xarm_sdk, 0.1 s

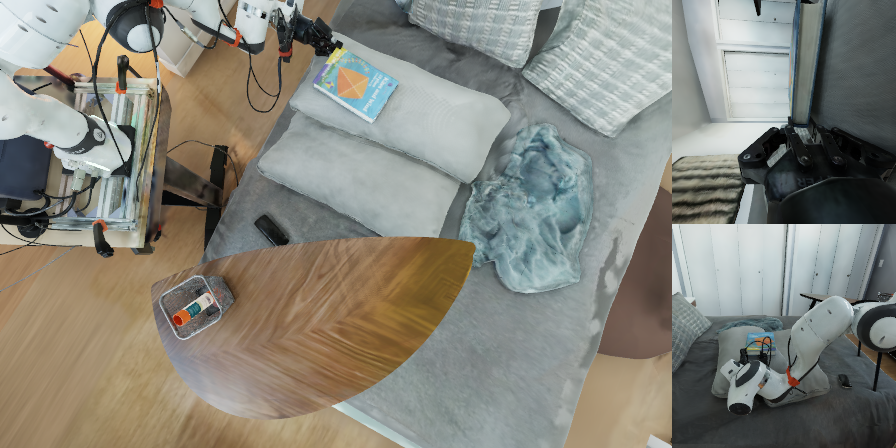R 739 357 -201, 88 -47 -2, -3 -1 -100, 30. Camera 742 -342 622, 0 13 -99, 100 2 0
arm.set_servo_cartesian([738.9, 357.2, -200.8, -91.0, -1.2, -118.0])
arm.set_gripper_position(291)

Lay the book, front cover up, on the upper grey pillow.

arm.set_gripper_position(49)
